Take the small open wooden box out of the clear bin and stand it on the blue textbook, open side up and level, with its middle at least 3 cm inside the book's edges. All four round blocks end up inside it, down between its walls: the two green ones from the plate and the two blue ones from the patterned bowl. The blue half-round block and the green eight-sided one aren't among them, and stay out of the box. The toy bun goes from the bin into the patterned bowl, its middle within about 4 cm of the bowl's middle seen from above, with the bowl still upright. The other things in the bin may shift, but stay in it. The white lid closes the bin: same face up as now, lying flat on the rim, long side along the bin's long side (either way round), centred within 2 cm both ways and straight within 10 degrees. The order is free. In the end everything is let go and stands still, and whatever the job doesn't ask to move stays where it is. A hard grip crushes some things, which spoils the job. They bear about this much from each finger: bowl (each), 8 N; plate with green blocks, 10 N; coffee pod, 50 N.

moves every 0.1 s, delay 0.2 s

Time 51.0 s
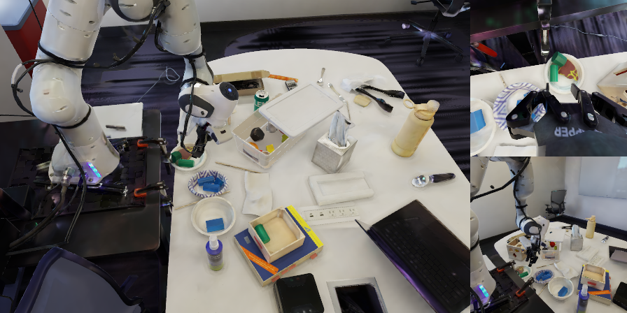C550 R460747459460591509514497599056e441581441

R495492496
R497494497
R498496498
hold
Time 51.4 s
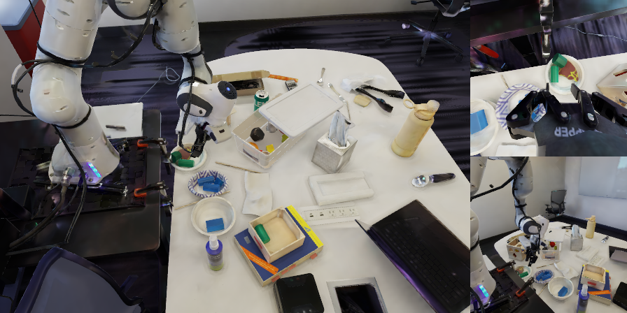C550 R459746458461591509514497599056e439579441

hold
R501502500
R502503500
R502503501
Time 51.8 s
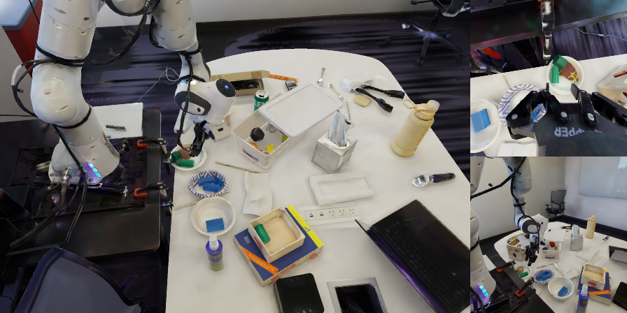C550 R458744458461592508514497599056e438578441

R501503501
R501503501
R501503501
R501503501
R501503501
R501503501
R501503501
R501502501
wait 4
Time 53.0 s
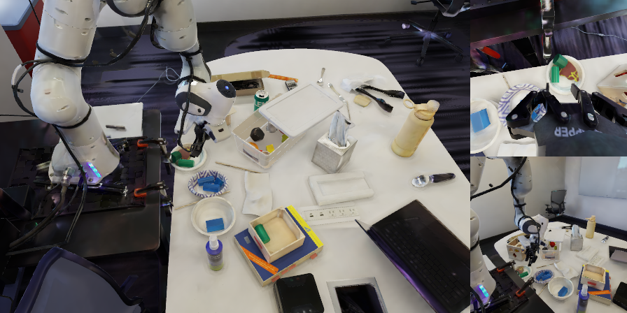C550 R459745458461592508514497599056e438578442

hold
R497505501500500500485
R495512501500500500485
R490524503500500499487
R486534504
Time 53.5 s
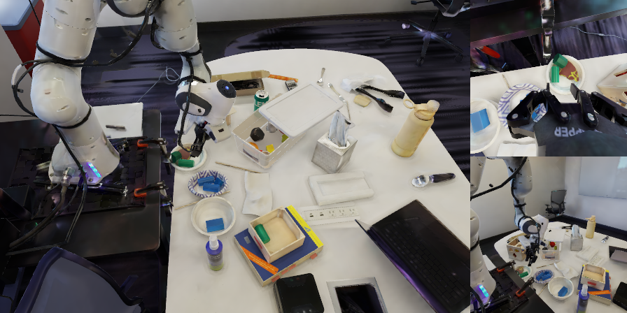C550 R459746458461592508514497599049e439579442

R487530503
R487530502
R490526502
R493524502
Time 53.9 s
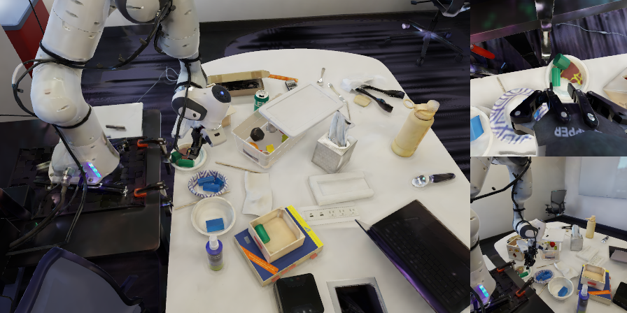C550 R455753459462592507514499599041e443584444

R495517502
R496515502
R497513502
R498511502
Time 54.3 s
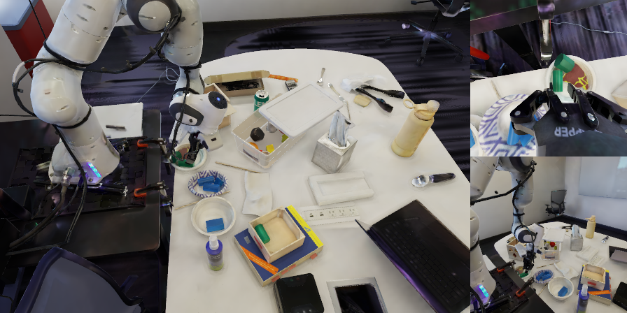C550 R452760459462592506514499599041e447590445

R498510502
R498509502
R497509502
R497509502
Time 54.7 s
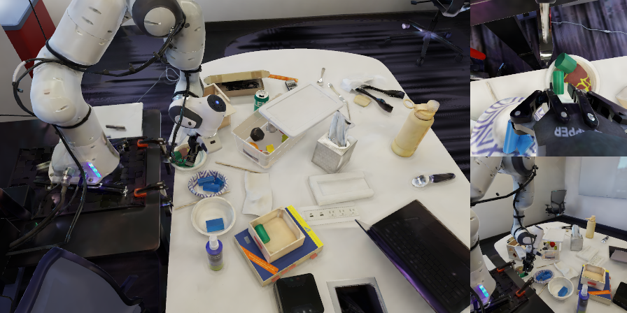C550 R451763459462592506514499599041e449593446

R497508502
R498505502
R500503501
hold
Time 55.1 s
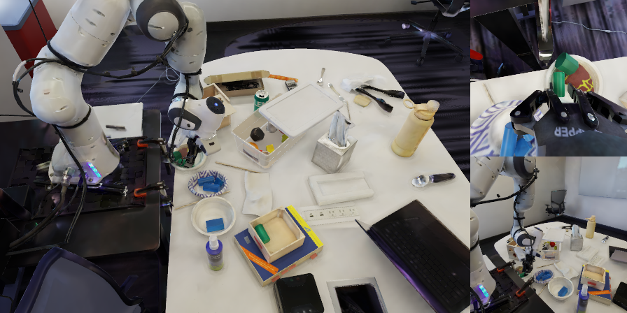C550 R450765459462592506514499599041e451595446

hold
hold
hold
R500500500501499500460
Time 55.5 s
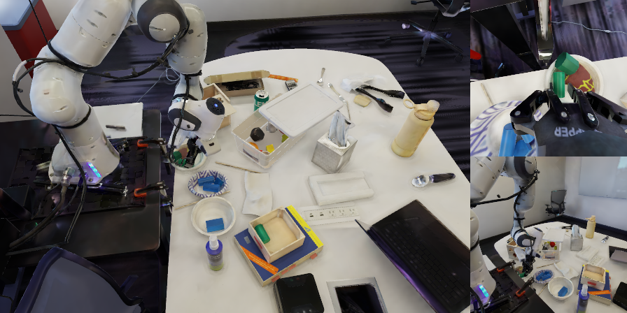C550 R450766460462592507514499599041e451596445

R499500501500499500460
R499500501500499500462
R499500501500499500471
R499500500500499500471
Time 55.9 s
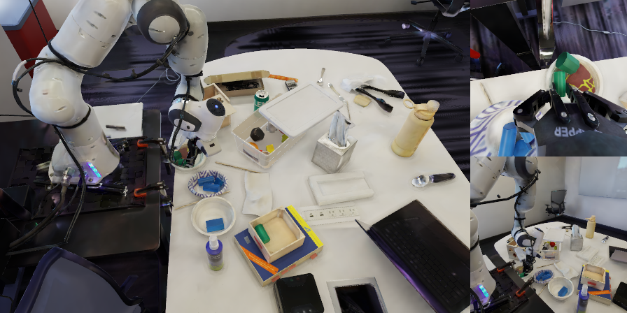C550 R451766460462592508514497599029e452596444

R499500500499500500471
hold
hold
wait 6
R501500498
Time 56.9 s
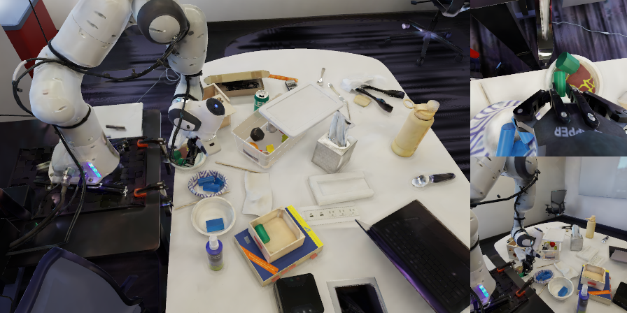C550 R450766460462592508513497599029e451596445

R501500498
R501500498
R501500498
R501500498
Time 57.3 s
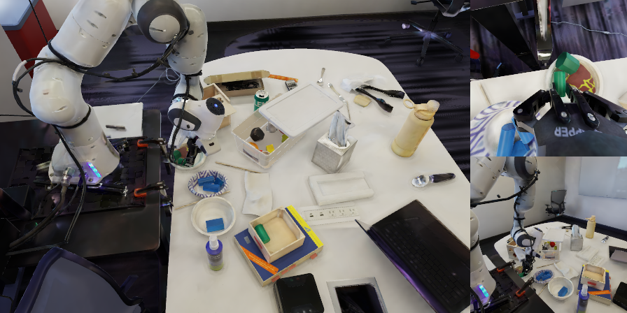C550 R450766460462592507513498599029e451596445

hold
R504492498
R506485498
R510472498
R511459499
R510440500
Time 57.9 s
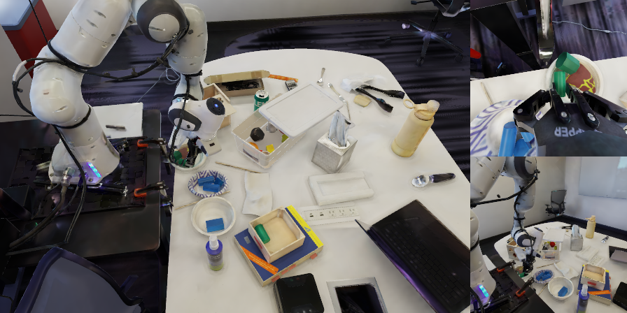C550 R451765459462592507514498599029e450594445

R507426501
R504417500
R501412498
R498420497
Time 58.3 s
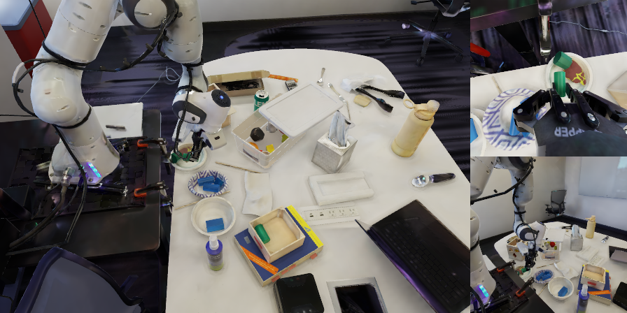C550 R457754459463593507515498599029e444585444

R495430496
R492451495
R491470495
R490484495
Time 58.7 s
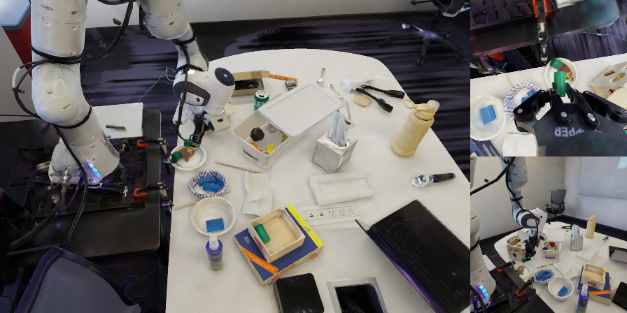C550 R459734460463592508515497599029e430571441

R491492495
R493494495
R494494496
R496493497
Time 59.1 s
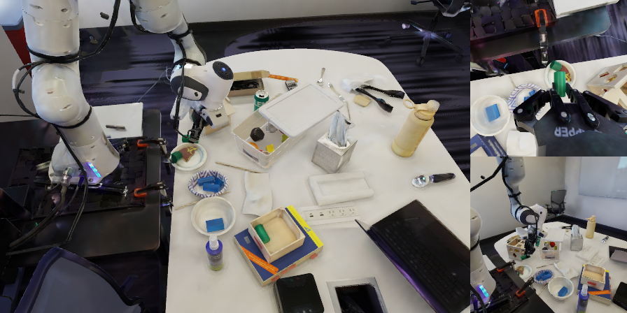C550 R458730459463592508515497599029e425568439

R498494498
R499495499
R500497499
hold
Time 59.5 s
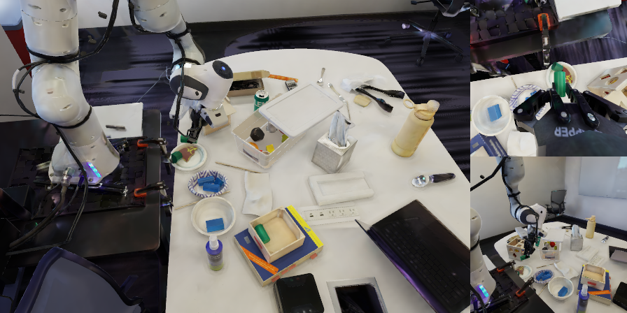C550 R457729459462592507513498599029e424567439

hold
hold
hold
R504501500501499500490e503502499
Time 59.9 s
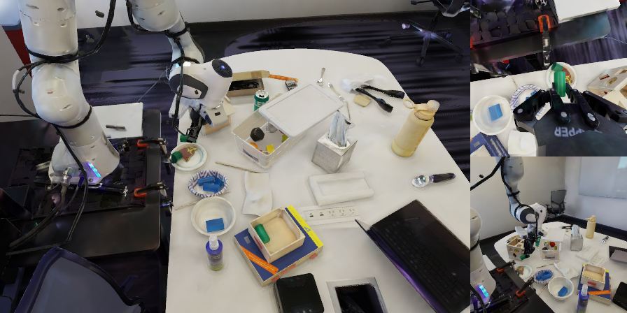C550 R457728459462592507513498599029e423567438

R512501500502498500490e507504499
R525502499503495500490e514508498
R541502499506492500490e522513497
R558505496508489500490e532519496
R571509491509487500490e542527494
R582513483510484500490e550534491
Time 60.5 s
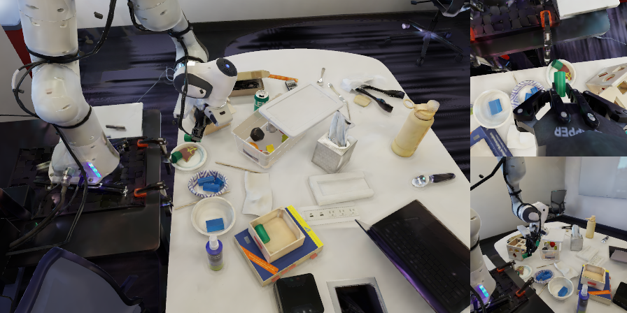C550 R463726458463592508510496599029e424567437

R589517475510482500490e556541488
R594519466511480500490e559547484
R595521457511479500490e559552480
R594522448511479500490e558557475
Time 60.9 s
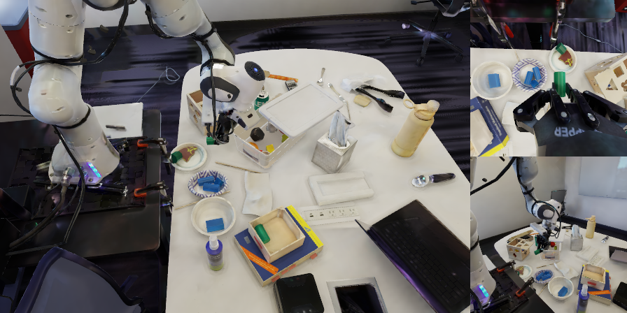C550 R485725452464593510496488599029e433572433

R590524439510479500490e556561471
R584524431510479500490e552564467
R577525426510479500490e547566465
R568525423509479500490e541567463
